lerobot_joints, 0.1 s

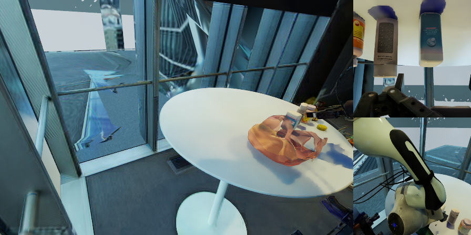R joints -10 19 -25 -138 126 136 -150, 531 -263 124, 85 5 -52, -7 100 0, 88. Camera 226 562 449, 76 -41 -51, -44 -89 6
{"j1.pos": -10.4, "j2.pos": 18.6, "j3.pos": -24.6, "j4.pos": -137.7, "j5.pos": 125.6, "j6.pos": 136.0, "j7.pos": -150.1, "grip.pos": 100}

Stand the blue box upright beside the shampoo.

{"done": true}
